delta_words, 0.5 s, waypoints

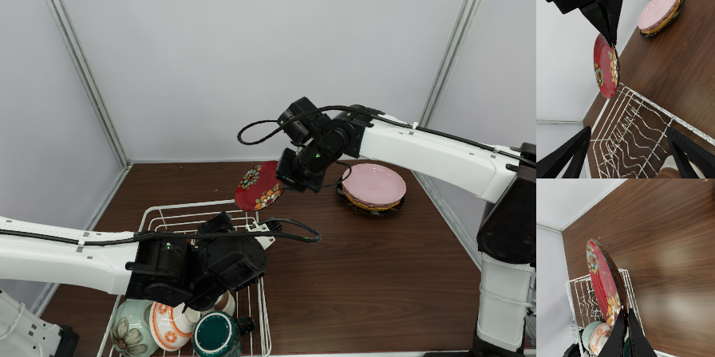R 38 424 496, -36 84 42, 88 46 -16, 5. L -63 455 361, 21 46 86, 53 69 -50, 92. Camera 657, -1 63 77, 100 1 0

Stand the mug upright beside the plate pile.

R right 133 down 46 away 94 tipnear 6 cw 15 tipleft 12 close 5 L left 41 down 22 near 69 tipnear 27 ccw 20 tipright 14 open 1
